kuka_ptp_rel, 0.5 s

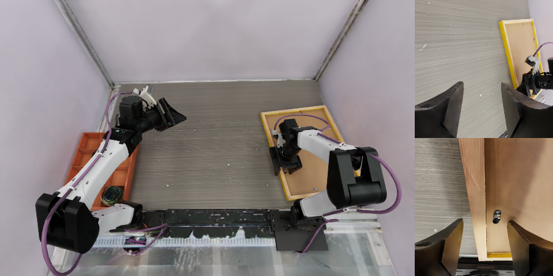R joints 5 87 44 -46 1 -1, 196 -287 23, 2 -1 -100, 11 -99 1, 54. L joints -13 70 51 -9 25 -38, 332 136 230, 69 -59 -42, -17 -69 70, 48. Camera -115 14 859, 50 2 -87, 0 -100 -2

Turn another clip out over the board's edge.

R: PTP_REL {A1 0.92, A2 0.85, A3 0.90, A4 -0.08, A5 0.23, A6 0.89}
R: GRIP(29.1)
L: GRIP(47.9)
